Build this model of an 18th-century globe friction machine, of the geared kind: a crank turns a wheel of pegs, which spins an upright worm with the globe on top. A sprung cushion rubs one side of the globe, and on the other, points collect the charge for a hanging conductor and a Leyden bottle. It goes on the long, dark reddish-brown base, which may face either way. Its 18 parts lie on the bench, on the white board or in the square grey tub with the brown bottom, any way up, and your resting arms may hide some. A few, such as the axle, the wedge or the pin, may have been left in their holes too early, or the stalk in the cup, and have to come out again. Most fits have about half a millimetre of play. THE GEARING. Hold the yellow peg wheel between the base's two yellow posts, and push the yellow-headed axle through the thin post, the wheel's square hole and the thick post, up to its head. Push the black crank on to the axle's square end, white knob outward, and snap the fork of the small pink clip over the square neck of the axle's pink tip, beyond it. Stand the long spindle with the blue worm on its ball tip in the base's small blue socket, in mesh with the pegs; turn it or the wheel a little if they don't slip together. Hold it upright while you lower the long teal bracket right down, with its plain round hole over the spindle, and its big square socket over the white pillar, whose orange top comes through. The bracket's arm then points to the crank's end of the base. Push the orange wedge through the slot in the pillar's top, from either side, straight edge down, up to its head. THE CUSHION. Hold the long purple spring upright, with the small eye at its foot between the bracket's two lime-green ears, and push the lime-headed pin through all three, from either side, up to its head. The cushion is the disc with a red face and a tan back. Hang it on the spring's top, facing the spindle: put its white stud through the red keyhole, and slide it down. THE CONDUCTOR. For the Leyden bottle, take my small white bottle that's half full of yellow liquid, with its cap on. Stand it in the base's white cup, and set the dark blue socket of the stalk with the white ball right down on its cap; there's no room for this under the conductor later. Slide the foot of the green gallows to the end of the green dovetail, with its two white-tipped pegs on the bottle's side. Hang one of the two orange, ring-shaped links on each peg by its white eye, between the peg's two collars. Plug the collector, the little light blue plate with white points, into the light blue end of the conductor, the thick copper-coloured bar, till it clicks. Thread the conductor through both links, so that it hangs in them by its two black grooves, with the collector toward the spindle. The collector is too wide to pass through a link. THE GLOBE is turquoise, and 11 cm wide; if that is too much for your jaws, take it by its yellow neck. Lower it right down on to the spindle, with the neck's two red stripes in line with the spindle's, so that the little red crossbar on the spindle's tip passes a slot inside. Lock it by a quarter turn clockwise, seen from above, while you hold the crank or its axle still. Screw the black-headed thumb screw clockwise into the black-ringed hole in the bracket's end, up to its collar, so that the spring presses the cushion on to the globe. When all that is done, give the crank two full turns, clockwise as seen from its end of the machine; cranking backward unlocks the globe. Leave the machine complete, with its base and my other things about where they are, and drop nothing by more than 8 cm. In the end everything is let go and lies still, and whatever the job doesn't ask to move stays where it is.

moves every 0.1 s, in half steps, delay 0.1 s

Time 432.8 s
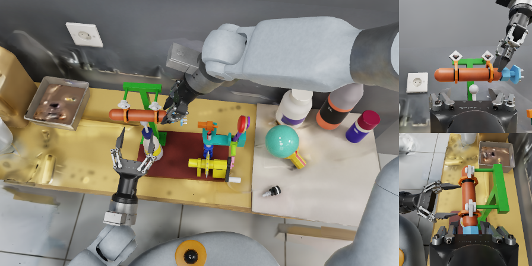C563 R476681356452588502508502600043e573567307 L459691352519467593598505482077e396688211

R522460501 Le510508489
R531464492500504498500 Le512508486
R541468483501508496500
R551480471501512494500
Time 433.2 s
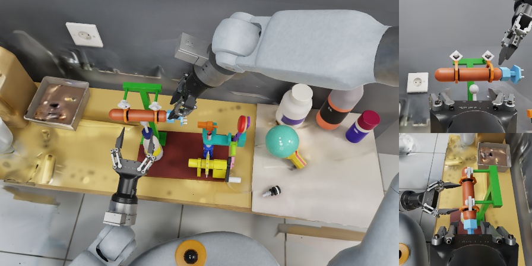C563 R481674354453588503510502599043e578562301 L459691351519467593598504482077e397689210

R558492462501514494500e528462445
R552498463499512494500e515464450
R555504467499512494506
R559508466501512494506 Le514510486
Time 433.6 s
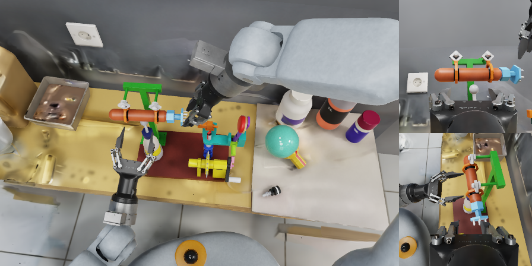C563 R492672348457590507520502598044e584557292 L459691352519467593598505482077e398689210

R564512458499514494500e525476451 Le514510484
R543508470499508496500e504474460 L496500499
R545512478501508496500
R556518475501512496500
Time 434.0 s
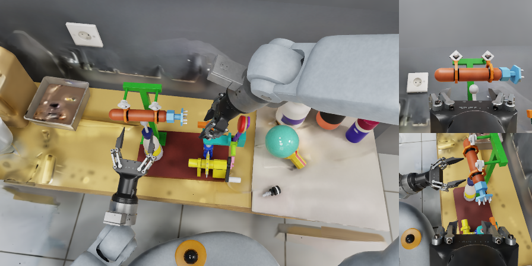C563 R503675341462592511528501596049e588553284 L459691351519467593598504482077e399691209

R563522466499512496500
R544514476498508498500e500482470
R545518482498508498500e494482473 Le514510488
R561526484499510494500 Le516510486
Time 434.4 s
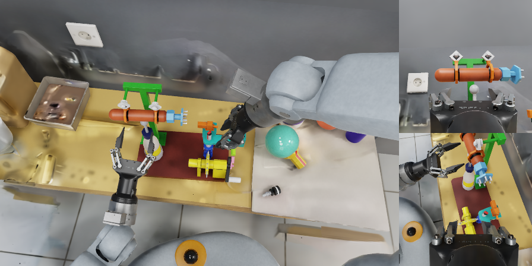C563 R512678337464593512534501594049e592552279 L459691351519467593598505482077e400691208

R567530481497512494500
R544518486498508498500
R544522492498508498500
R555530494498510498500e507500491
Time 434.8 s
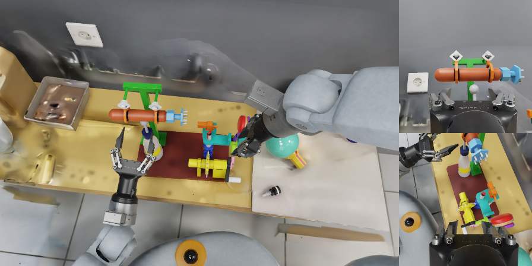C563 R523683334468594513540501592049e594551275 L459691351519467593598504482077e401692207

R564536493499512496500e509502491
R547524494499508496500 Le516508488
R543524498498508498500 Le516510486
R554532505498510498500
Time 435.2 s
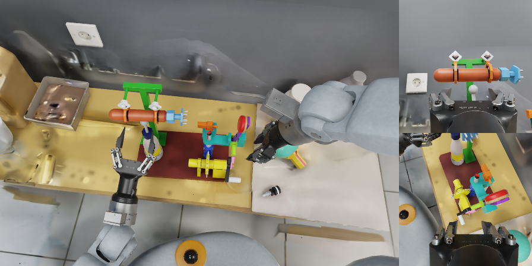C563 R534689333472595514545500589049e596552274 L459691351519467593598505481077e402692206

R562540505496512497500
R544528504498508498500
R543528510498508498500
R552534515498510498500
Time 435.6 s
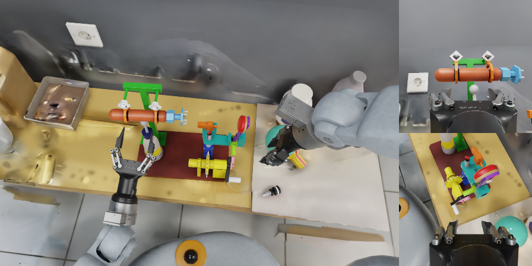C563 R544695334474596514550501586049e599554275 L459691351519467593598505482077e403693205

R564540517497512495500 Le516508490
R543528512496508497500 Le516508488
R540530516498508498500
R550536521498510498500
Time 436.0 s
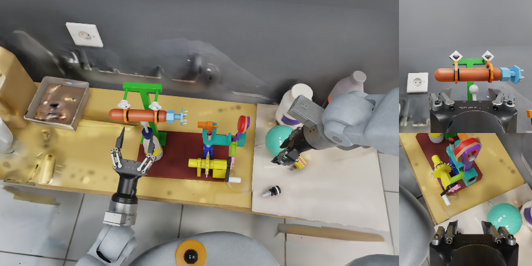C563 R553702336477596514555501583049e601557278 L459691351519467593598504482077e405694204

R562544521496512497500
R542530516498508498500e520526513
R540532516496508497500e518528515
R545538524496508497500 Le516508490
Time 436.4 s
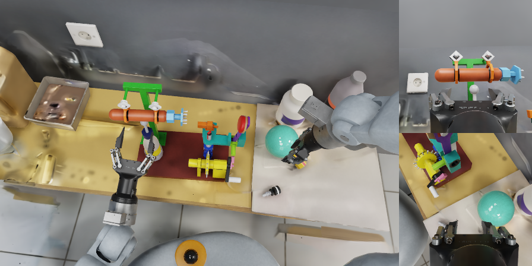C563 R563709340480597514561501580049e604562282 L459691351519467593598505482077e405694204

R557544528497510495500 Le516508488
R538530517498508498500
R534532517496508497500
R536536519496508497500
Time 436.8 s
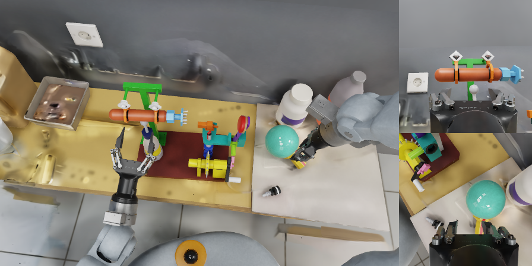C563 R571716344483598512565502576049e605567286 L459691351519467593598504482077e407695203

R534536519496508497500
R526530514496508497500
R517518510 Le516508490
R511516508e509518507 Le516508490
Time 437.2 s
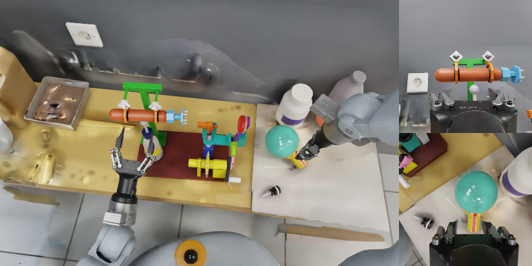C563 R577722346486598510569502573049e606572291 L459691351519467593598505482077e407695203

R507518507498504500500e509518509
R507520507
R507514509500504500500
R505512507
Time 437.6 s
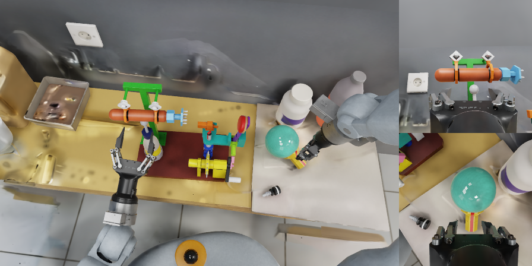C563 R579725347486599509570503571049e607575293 L459691351519467593598504482077e409696202

R503510505500502498500
R503510505 Le515506492
R503508505498502500500 Le516508490
R505508507
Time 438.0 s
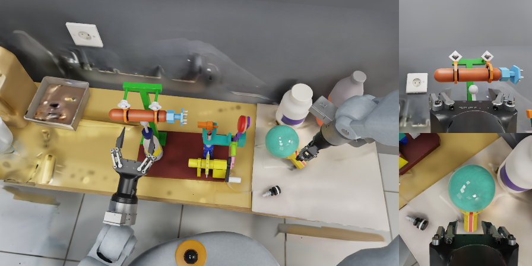C563 R579728348487599509571503570049e607576294 L459691351519467593598505482077e410696201

R503506506
R501502504
hold
hold
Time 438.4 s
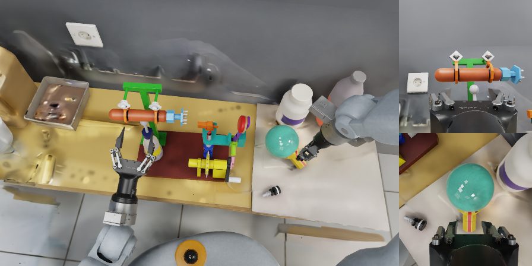C563 R580729348487599509572503570049e606577295 L459691351519467593598505482077e410696201

hold
hold
hold
hold
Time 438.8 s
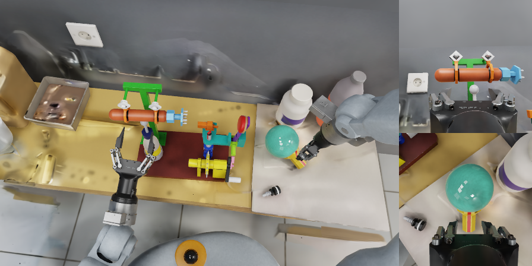C563 R580728348487599509572503570049e606578296 L459691351519467593598505482077e410697201

hold
R497514504
R495530505498502498500
R497538504
R495536503
R498522502
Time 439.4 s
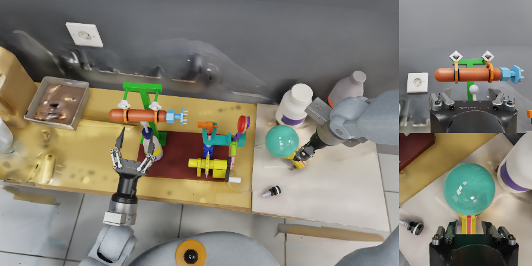C563 R579734350488599508572503569049e605581299 L459691351519467593598505482077e411697201

R500518500
R499520504
R500520502
R500512500
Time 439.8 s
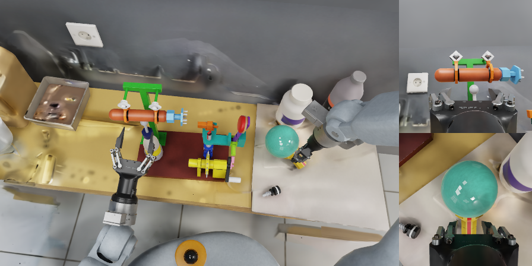C563 R578738350488599508572503569049e605584301 L459691351519467593598505482077e411697201

R500510500
R500510502
R500510502
R500510502
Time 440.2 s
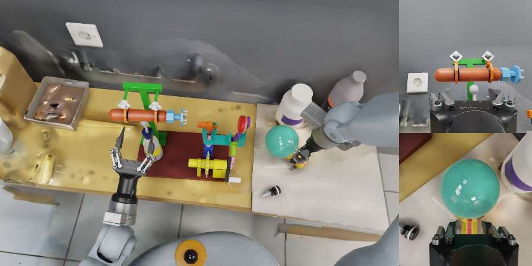C563 R578740350488599508572503569049e604586303 L459691351519467593598505482077e411697201

R500512502
R500510500
R500506500498500498460
R500502500500500498460
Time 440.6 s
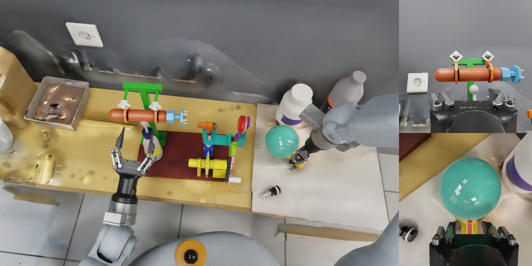C563 R578742350488599508572503569043e604587304 L459691351519467593598505482077e411697201

R502500502500498498463
R500500498500498500469
R500500500500500500469
R500500500500500500469
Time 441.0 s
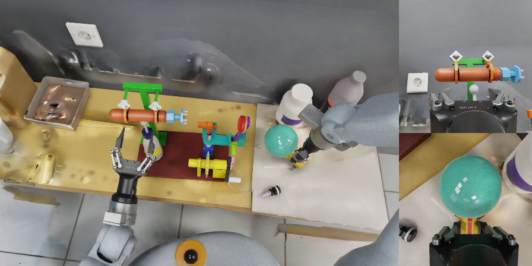C563 R578742350489599508572503569032e604587304 L459691351519467593598505482077e410696201

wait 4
R496478497505498507490 L502506488498508500500
R493454493508496513490 L504510474494514499500
R478442483512496518490 L511514465492518499500
R467438477515494520490 L526512461492522499500
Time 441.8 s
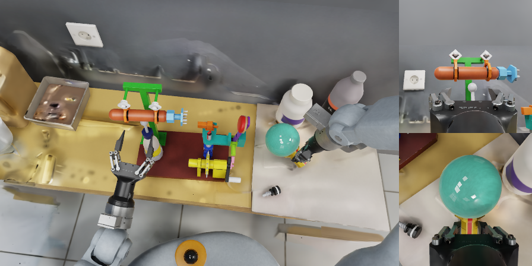C563 R577736349483598511570504571032e608584298 L459692348525470592597503475077e407694199

R469454476512496518490e545484438 L522510471494516499500e489486478
R466460471510496517490e543492439 L530510472496516499472e501494480
R454458465513494522490 L539510469494520497472
R449454461515494524490 L543512466492522499481
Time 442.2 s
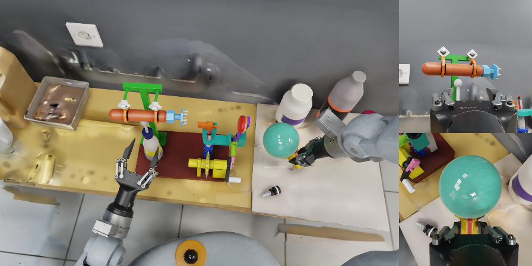C563 R571727344470593519566506575032e616580286 L466695342537473589592501462062e403690195

R469472474508498513490 L527508478494512499495
R467474473506496513490 L533508478494514499500e506500487
R456466466511494520490 L549512470494520497500e508502487
R448462454513494522490 L551510469494520497500
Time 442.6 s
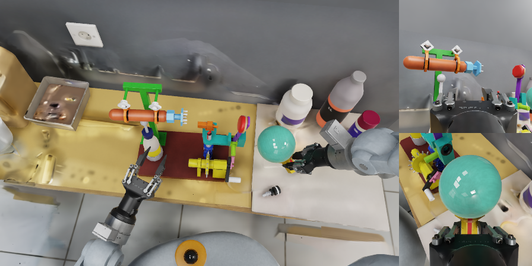C563 R563721338458587525562508578032e620578278 L474697336548477585587498450050e401688194

R468476471506496513490 L533506480496512499500
R465476475506496513490 L535506479494514499500
R453466471511494520490 L548510472492518497500
R443462458511492522490 L557512468492522499500e508506497
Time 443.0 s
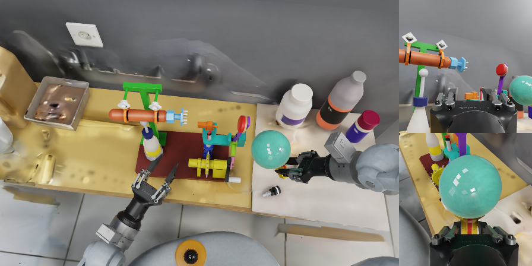C563 R555715332447580529558509581032e622577272 L482699331557480579580495441050e401688194

R466476471506496513490 L537508479496514499500e513508494
R463476477506496515490 L531502480496512497500
R451466475509494519490 L546510472494518497500
R442462466511494522490 L555512465492520497500
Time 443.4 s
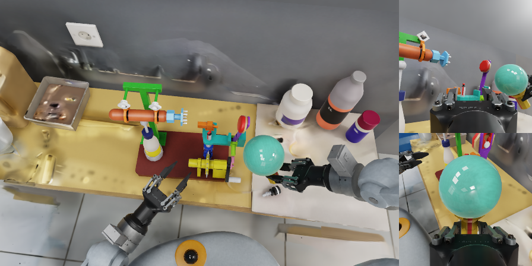C563 R546709326437571531553510584032e623577269 L491700325567482572572491431050e402689194

R461474476508496515490 L535510479494514499500
R465478479506496515490 L540508475496516499500
R456470480509494519490 L553510469494522499500e507508511
R453470475507494519490 L555516467492522499500
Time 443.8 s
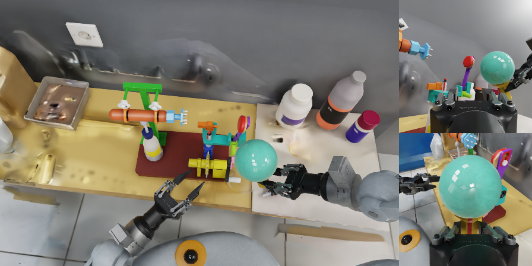C563 R538703321427560533548510587032e625579267 L501702319576485564562488423050e401689196

R468480483506494517490 L554512471492522497500
R477486491506494515490e527538482 L556512471490524497500
R486492496506496513490e527540478 L550510477492520499500
R494492503505500509490 L543506484494518499500
